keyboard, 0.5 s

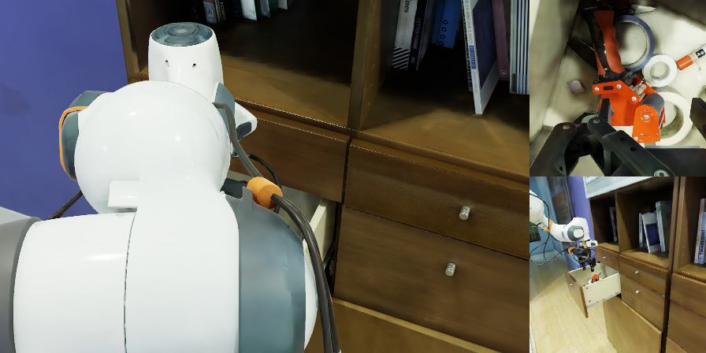R -95 833 735, 0 100 0, -100 0 1, 71. Camera 1062, 0 70 72, 100 0 0

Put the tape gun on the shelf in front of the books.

> a7 f22 w31 i6 j3
